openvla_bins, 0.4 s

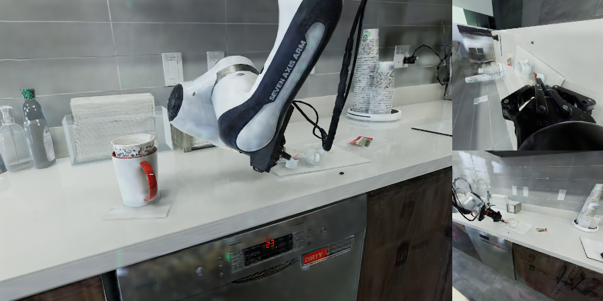R 150 13 729, 71 30 64, -37 93 -2, 2. Camera 286, -4 -95 -30

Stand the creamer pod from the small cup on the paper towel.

128 128 128 128 128 128 49
